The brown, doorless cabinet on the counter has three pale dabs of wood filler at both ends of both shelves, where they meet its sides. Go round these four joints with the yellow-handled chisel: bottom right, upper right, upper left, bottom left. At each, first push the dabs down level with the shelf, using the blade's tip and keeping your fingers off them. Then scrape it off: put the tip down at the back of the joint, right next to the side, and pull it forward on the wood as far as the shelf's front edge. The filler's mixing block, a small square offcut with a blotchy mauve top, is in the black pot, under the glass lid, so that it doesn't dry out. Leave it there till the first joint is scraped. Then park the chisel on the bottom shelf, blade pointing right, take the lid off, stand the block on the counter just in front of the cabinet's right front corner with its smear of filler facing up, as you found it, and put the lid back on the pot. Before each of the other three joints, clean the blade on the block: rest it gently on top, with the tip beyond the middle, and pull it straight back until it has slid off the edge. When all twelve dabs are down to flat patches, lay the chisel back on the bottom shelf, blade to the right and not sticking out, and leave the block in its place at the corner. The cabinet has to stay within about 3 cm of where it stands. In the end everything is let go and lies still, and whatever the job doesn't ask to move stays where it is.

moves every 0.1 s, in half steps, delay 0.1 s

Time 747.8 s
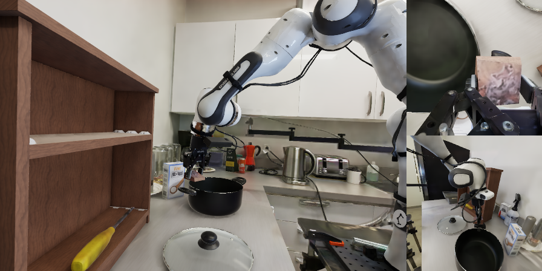C502 R489550442488599507435498424060e581426381

R438502455503462497490
R434504453504462496490
R431508453504460496490
R432510458504462496490
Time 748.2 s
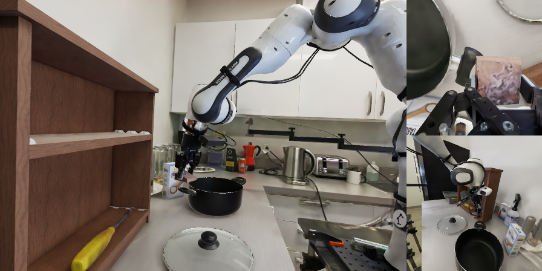C502 R481549433487599506447498415060e580426380

R429516455503460497490
R426520455503460497490
R431522459504462496490
R439548473504470496490
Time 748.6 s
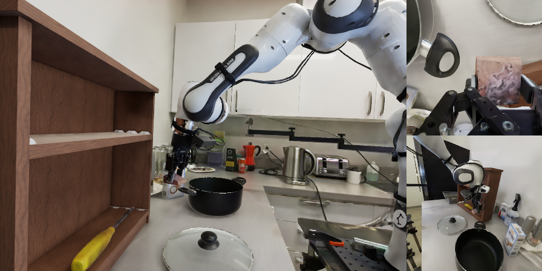C502 R471550422485599503466498406060e576429379

R448572487504476496490
R456586501503480497490
R463600517503486497490
R466606525503490500490
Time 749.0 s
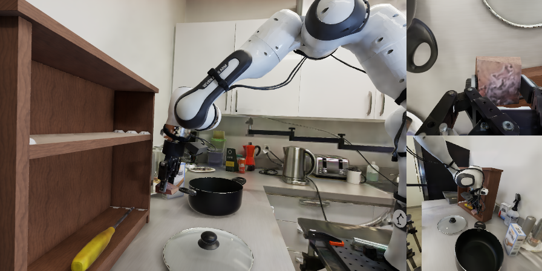C502 R468557417487599502475499403060e571433379

R469608531504494501490
R472604531
R473594530
R473582527
